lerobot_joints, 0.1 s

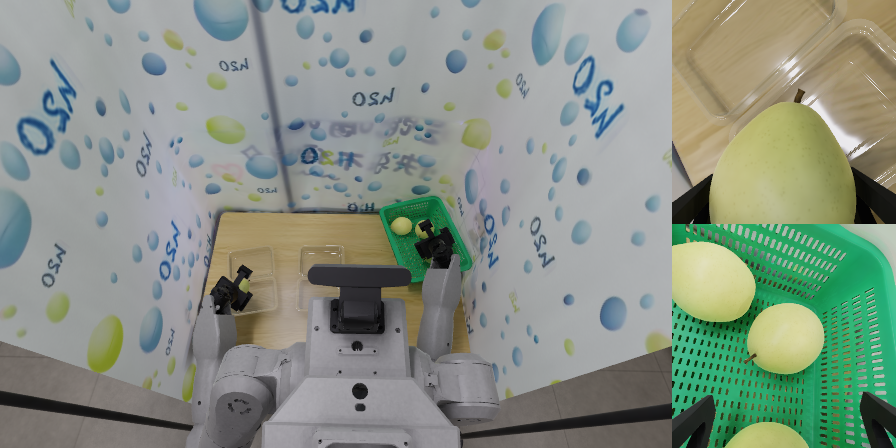R joints 2 -1 -11 108 49 -38 49, 596 -302 114, 76 3 -65, 36 -86 37, 89. L joints -30 19 22 -131 -42 52 68, 354 400 120, 49 0 -87, -46 -85 -25, 75. Camera -115 30 1343, 53 2 -85, 3 -100 -1
{"right_j1.pos": 1.8, "right_j2.pos": -1.2, "right_j3.pos": -11.4, "right_j4.pos": 108.5, "right_j5.pos": 48.9, "right_j6.pos": -38.5, "right_j7.pos": 48.9, "right_grip.pos": 99, "left_j1.pos": -29.8, "left_j2.pos": 19.0, "left_j3.pos": 22.4, "left_j4.pos": -130.7, "left_j5.pos": -42.2, "left_j6.pos": 52.0, "left_j7.pos": 67.7, "left_grip.pos": 84}

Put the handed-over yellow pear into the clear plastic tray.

{"right_j1.pos": 1.5, "right_j2.pos": -0.6, "right_j3.pos": -11.5, "right_j4.pos": 107.4, "right_j5.pos": 49.1, "right_j6.pos": -38.3, "right_j7.pos": 47.2, "right_grip.pos": 100, "left_j1.pos": -28.7, "left_j2.pos": 17.7, "left_j3.pos": 22.5, "left_j4.pos": -130.0, "left_j5.pos": -45.8, "left_j6.pos": 53.0, "left_j7.pos": 70.4, "left_grip.pos": 77}
